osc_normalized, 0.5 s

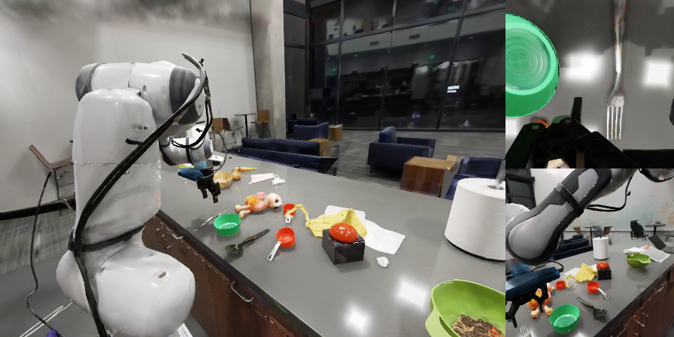R 419 421 109, 3 1 -100, -6 100 0, 77. Camera -14 -341 543, 65 69 -33, 71 -70 -8

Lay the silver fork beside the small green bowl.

[0.003, 0.000, 0.060, 0.001, 0.004, 0.001, -1.00]
